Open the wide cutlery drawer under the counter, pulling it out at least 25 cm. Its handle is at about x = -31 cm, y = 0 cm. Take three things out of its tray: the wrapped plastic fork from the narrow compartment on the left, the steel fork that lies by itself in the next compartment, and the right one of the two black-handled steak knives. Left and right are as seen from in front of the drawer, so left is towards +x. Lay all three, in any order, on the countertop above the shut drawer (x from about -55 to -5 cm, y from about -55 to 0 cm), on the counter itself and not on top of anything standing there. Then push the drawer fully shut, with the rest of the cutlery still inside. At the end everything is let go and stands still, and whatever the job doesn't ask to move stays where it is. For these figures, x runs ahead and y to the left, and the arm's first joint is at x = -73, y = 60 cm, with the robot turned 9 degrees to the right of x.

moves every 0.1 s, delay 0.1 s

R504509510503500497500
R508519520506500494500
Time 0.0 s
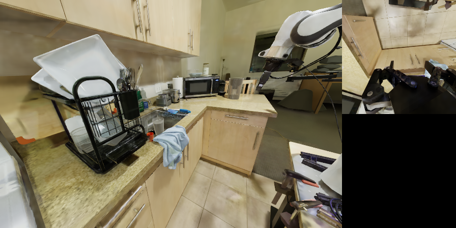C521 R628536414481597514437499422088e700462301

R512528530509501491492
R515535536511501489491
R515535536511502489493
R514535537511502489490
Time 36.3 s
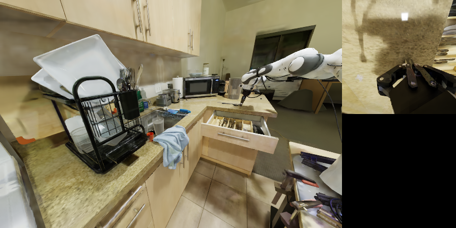C521 R680595521485599508441498419006e684505398

hold
R500500500501500500525
R501500501501500500525
R501500501501501500523
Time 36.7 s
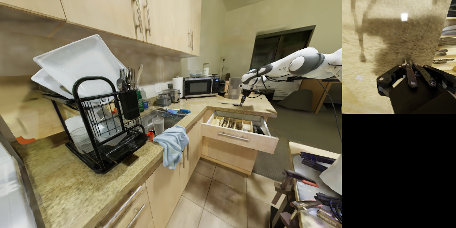C521 R679595520485599507441497419016e684505398

R501500502501501500515
R501501503501501500506
R501501503
R501501503
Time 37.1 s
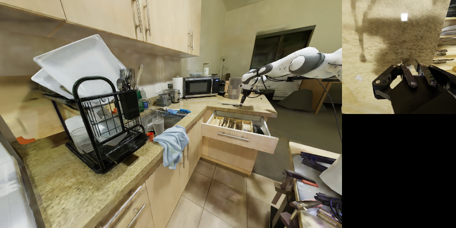C521 R679594520486599508441498419030e684504397

R501501502
hold
hold
hold
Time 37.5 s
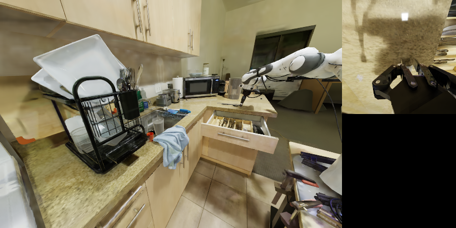C521 R680594520486599508441498420030e684503397

hold
R504487499
R508474497
R502466493500505499500
R494463488499510498500
R478473481497517496500
R466485478496521495500
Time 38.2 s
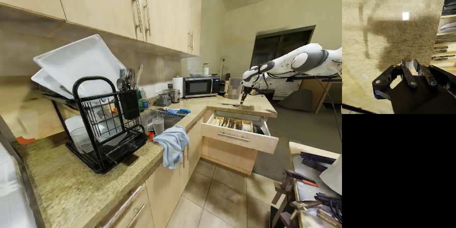C521 R680585520487599511434500425030e682499395

R459495477496524493500
R458501478496525493500
R460502479497526492487
R463501480497527492487
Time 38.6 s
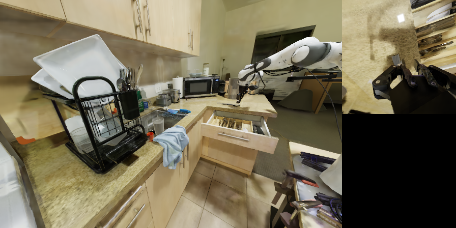C521 R666585515494599509417500444028e675492392

R465500481497527492490
R464499482498527493500
R464499482498526493500
R464499482498526492500
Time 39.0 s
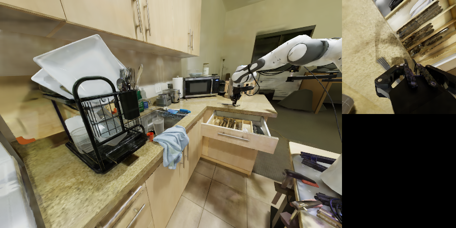C521 R654586511502600507405505468018e666490390

R463502481497526492500
R463505480496527492500
R464512480495526492500
R465519482496526492500
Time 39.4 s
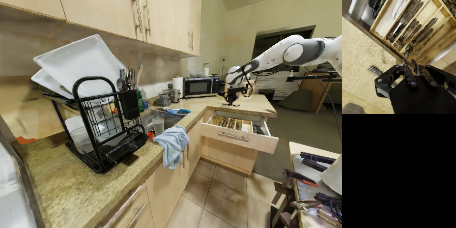C521 R641588505509599504401510495018e658490390

R476517489496519494500
R479524492497517494500
R480529494497517494500
R479531495497517494500
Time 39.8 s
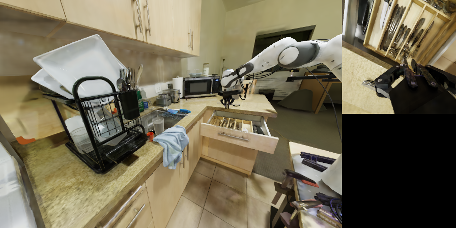C521 R634594501514599500402514515018e652493390

R475535494496517494500
R472538494496517494500
R471538495496517494500
R471538496497517495500
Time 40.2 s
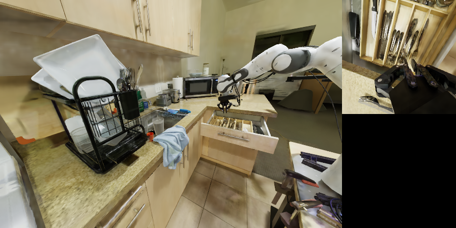C521 R627605497518598495407519531018e648499392

R472534496497516496500
R474530497497514497500
R477524497497511497500
R481517499497509498500
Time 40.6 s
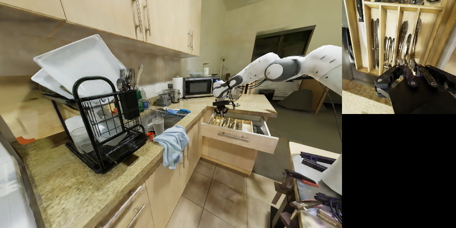C521 R622615496521597491413523544018e643507394

R483514499497507499500
R484511498497506499500
R486510498497505499500
R486509497497505499500
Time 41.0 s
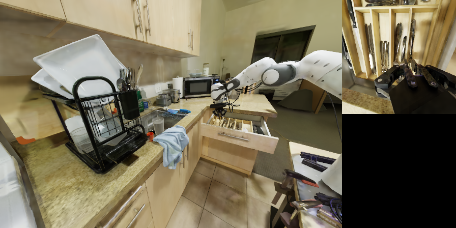C521 R619619495522597490416524550018e642512395

R486509497497504499500
R486509496497504499500
R486508496497504500500
R487506497497503500500
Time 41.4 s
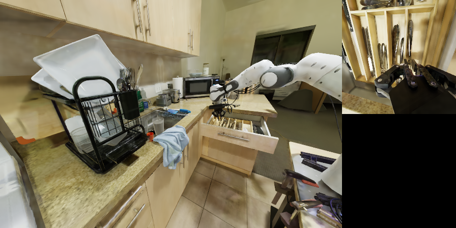C521 R618622495522597489419525553018e641514396

R489503497497502500500
R491501498497501500500
R491501497497501500500
R491500497497500500500
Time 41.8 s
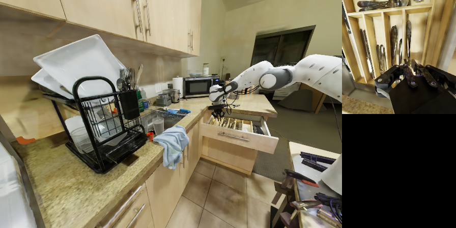C521 R617622495522597489420525554018e640516396

R491501497497500500500
R492500499
R494498502
R496496504
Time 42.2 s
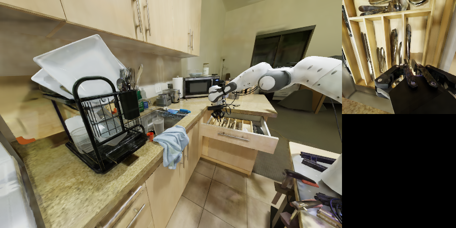C521 R615624493522596486420527554018e639518396

R499495504
R500496503
R501498501
hold
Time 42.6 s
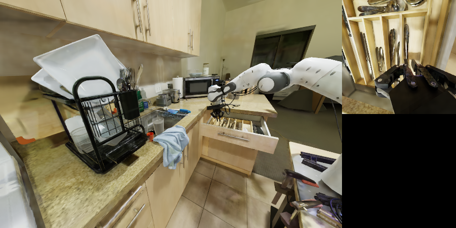C521 R615622494522597486420526554018e639519396

hold
hold
hold
R501506499
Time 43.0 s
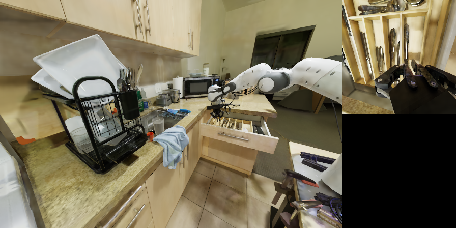C521 R615623494522596486420526553018e639519396

R502511498499499501500
R502515498
R502517499
R501515500
R500513502
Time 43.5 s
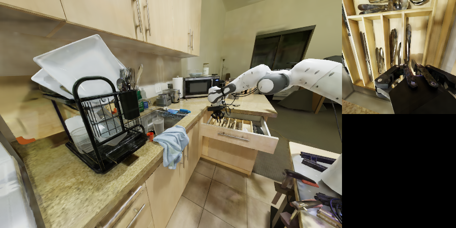C521 R616627493523596484419528552018e639521397

R502510501
R506509499
R506509499
R507509498
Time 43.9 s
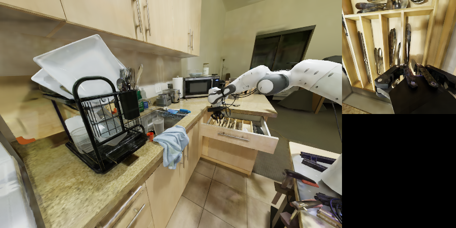C521 R616628493522596485419527552018e639521397

R507510497
R507511497
R507512497
R507512497
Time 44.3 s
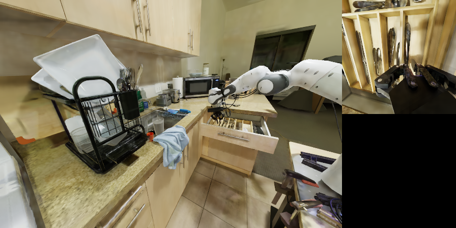C521 R616629493522597485419526552018e639522397

R507513497
R507513497
R507512497
R507511498
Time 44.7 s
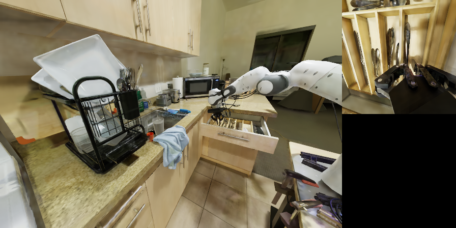C521 R616631493522597485419526552018e639522397

R506508498
R506507498
R506506498
R506505499
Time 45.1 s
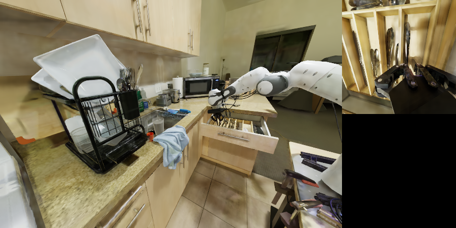C521 R616632493521597485419526552018e639523397

R506505499
R506505498
R506504498
R505503498
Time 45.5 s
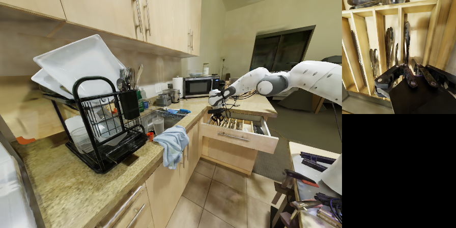C521 R616632493521597486419526552018e639523397

R505503498
R505503498
R504503498
R504502497
R504503497
R504502497
R504503497
R504503497
R504502497
R504502497500500499483
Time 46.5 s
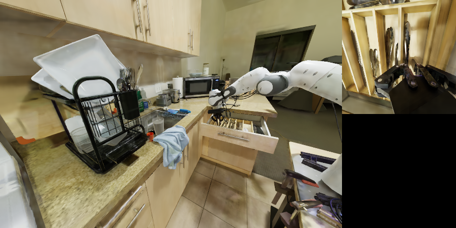C521 R616632493521597486419525553018e639522397

R504502497500500499483
R504502498500500499485
R501500499500500499493
R499500498500500499493
